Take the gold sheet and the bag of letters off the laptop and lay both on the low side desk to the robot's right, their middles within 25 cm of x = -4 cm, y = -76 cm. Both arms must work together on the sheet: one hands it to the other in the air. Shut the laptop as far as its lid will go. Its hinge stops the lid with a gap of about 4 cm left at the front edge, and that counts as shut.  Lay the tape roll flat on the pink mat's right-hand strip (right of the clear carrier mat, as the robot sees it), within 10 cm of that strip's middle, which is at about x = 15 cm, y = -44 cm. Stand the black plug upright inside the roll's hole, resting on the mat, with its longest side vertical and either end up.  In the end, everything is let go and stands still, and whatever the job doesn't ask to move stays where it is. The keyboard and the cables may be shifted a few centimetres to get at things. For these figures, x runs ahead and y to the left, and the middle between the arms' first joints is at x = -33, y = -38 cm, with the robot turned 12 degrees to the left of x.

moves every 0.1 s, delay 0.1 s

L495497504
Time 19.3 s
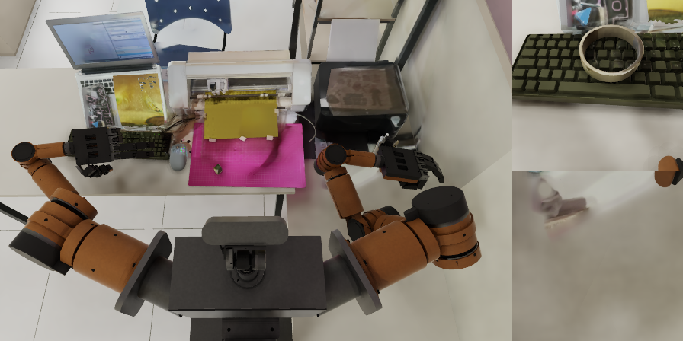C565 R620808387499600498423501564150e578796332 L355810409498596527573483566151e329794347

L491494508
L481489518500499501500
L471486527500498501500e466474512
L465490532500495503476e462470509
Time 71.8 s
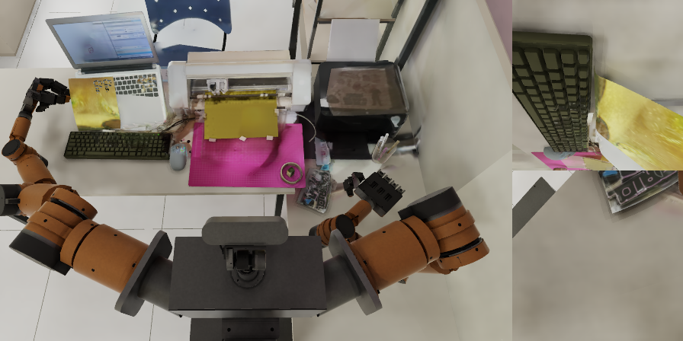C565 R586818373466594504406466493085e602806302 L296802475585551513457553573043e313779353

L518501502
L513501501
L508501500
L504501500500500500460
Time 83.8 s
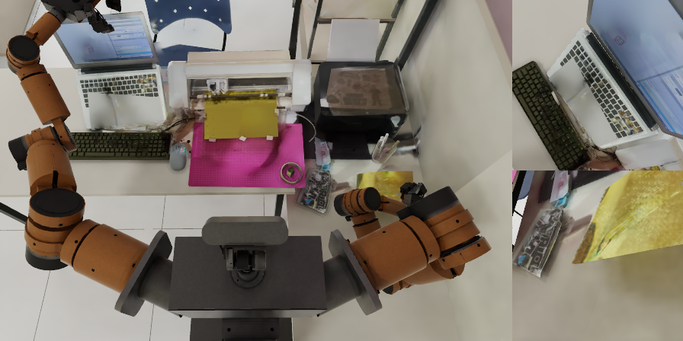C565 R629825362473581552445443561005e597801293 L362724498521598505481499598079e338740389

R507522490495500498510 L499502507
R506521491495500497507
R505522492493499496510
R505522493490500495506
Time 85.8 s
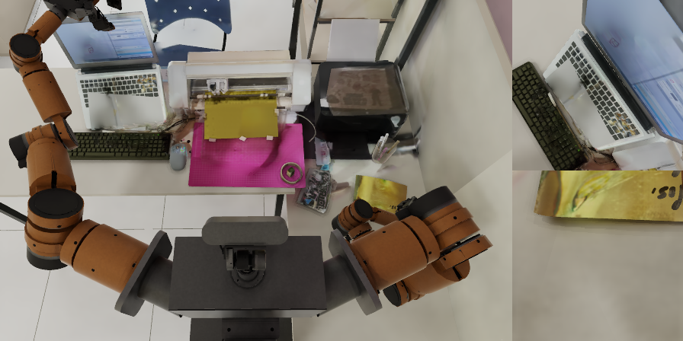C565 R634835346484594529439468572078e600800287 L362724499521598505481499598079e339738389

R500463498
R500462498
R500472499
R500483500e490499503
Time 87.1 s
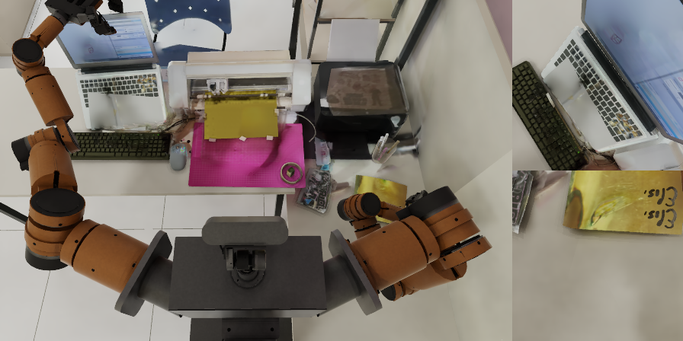C565 R634819345484594530439467572078e597800290 L362730498522597506482498598080e337744388

L499500459498507501500
L496498453497509502500
L495499451496511502500
L495506451497511502500
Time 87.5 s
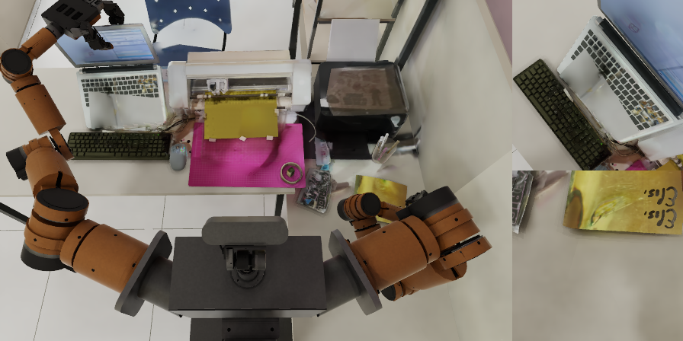C565 R634819345484594530439467572078e597800290 L362730478520598498497503600080e330750384

L496512452497511501500
L497520454496512502500
L497523456497512502500
L497529458497511502500
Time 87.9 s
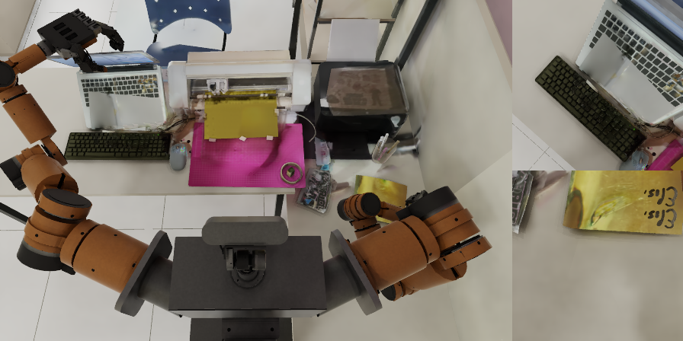C565 R634819345484594530439467572078e597800290 L361737457517598490515507599080e324756379

L497534461496511502500
L499538466497508501500
L501541470499505501500
L502545474
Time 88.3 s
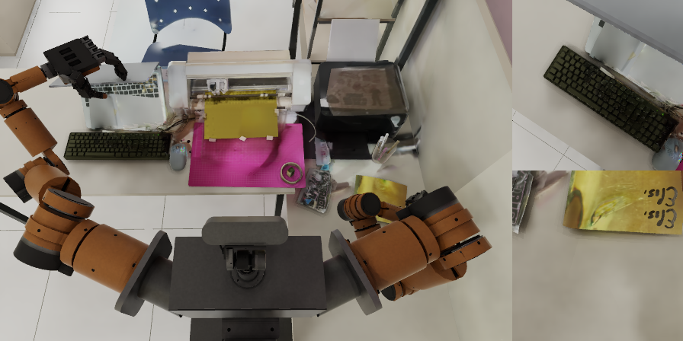C565 R634819345484594530439467572078e597800290 L361753442513598485527511596080e323767372

L502547477
L502550482
L502551487e501532467
L502551493e499526468
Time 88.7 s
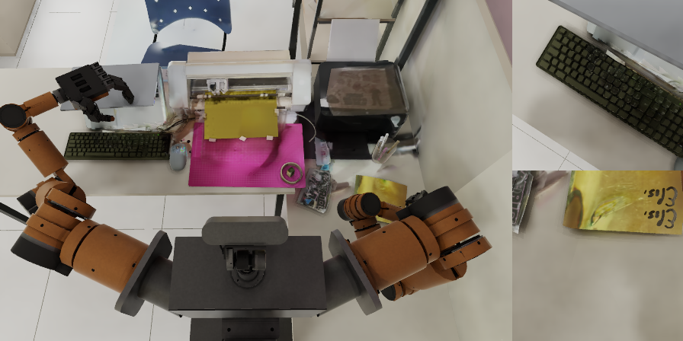C565 R634819345484594530439467572078e597800290 L362773435513598486527510596080e326782361

L501554497
L502550503499501499500
L502546506
L501533506e501505492
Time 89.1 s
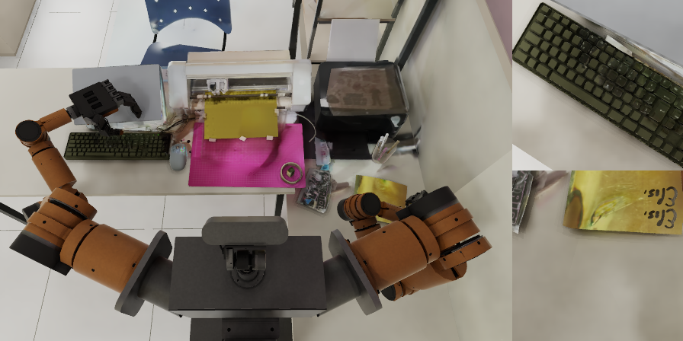C565 R634819345484594530439467572078e597800290 L362795436513598485528511595080e328790353

L501522506e497501495
L500513504
L500506501
L500502500
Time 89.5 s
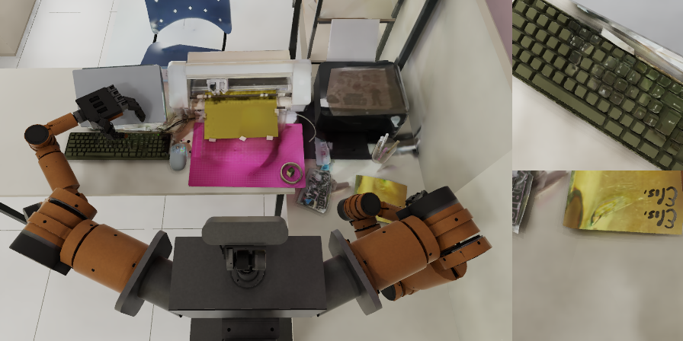C565 R634819345484594530439467572078e597800290 L362801438513598485528511595080e328791351

hold
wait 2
L500496497
L500492493
L497482484
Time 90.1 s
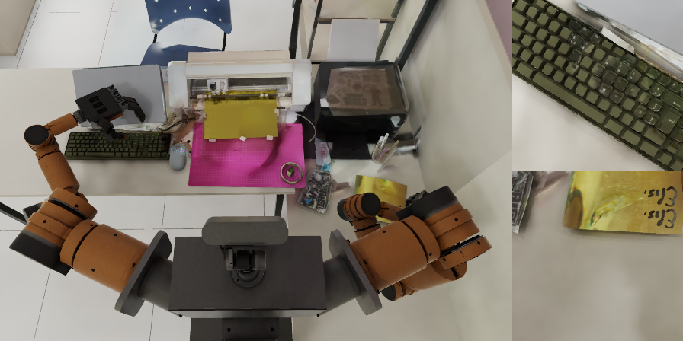C565 R634819345484594530439467572078e597800290 L362799436513598484528511595080e327791350

L494473477
L485468475e473492489
L476464475e466486489
L480475482
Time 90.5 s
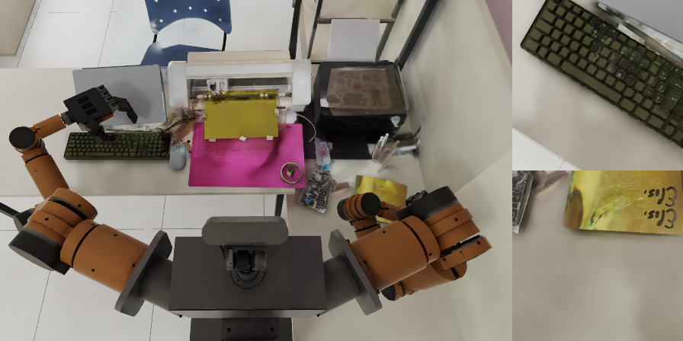C565 R634819345484594530439467572078e597800290 L357786426514598484528511595080e321789346

L487484489
L494492495
L498498499e493496497
Le494497497
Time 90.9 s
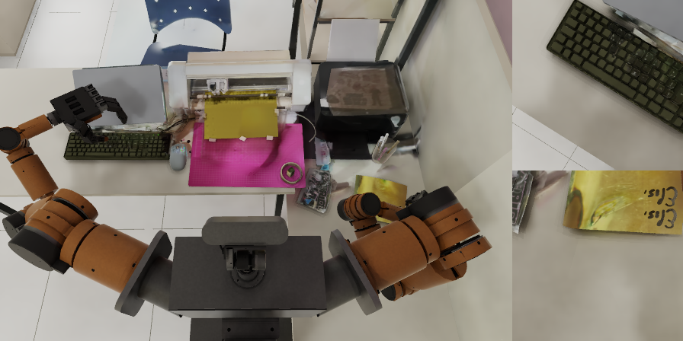C565 R634819345484594530439467572078e597800290 L353781423513598485528511595080e315787345

hold
hold
hold
hold
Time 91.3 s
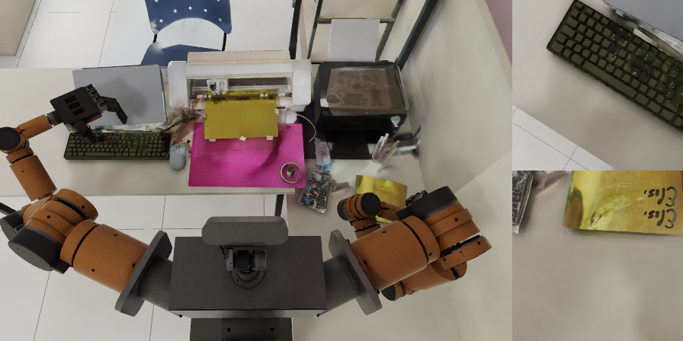C565 R634819345484594530439467572078e597800290 L353781423513598484528511595080e314786344

hold
hold
hold
hold
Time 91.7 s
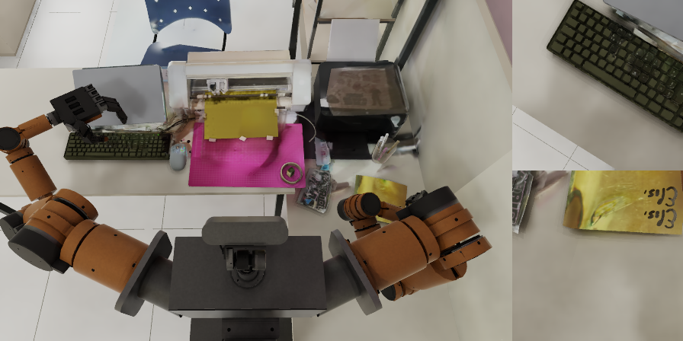C565 R634819345484594530439467572078e597800290 L353781423513598484528511595080e314786344

hold
hold
hold
hold
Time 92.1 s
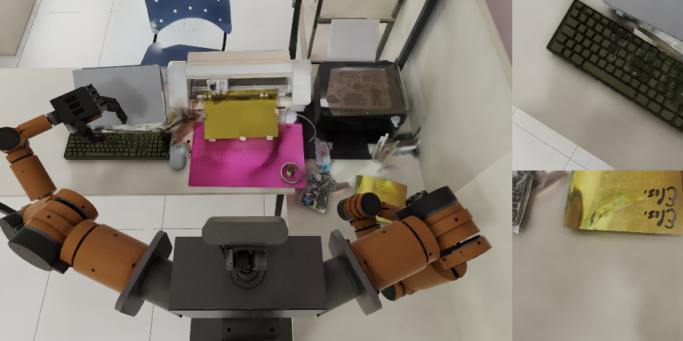C565 R634819345484594530439467572078e597800290 L353781423513598484528511595080e314786344

hold
hold
hold
hold
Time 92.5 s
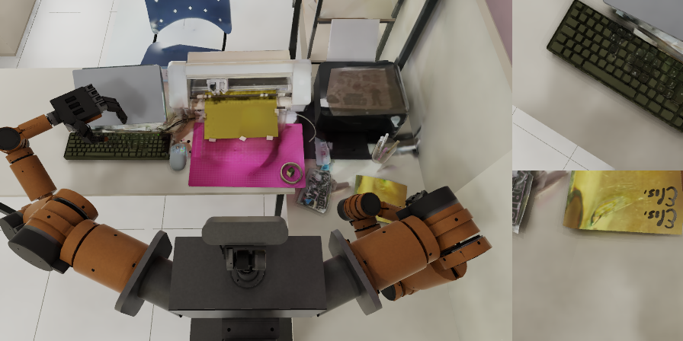C565 R634819345484594530439467572078e597800290 L353781423513598484528511595080e314786344

done
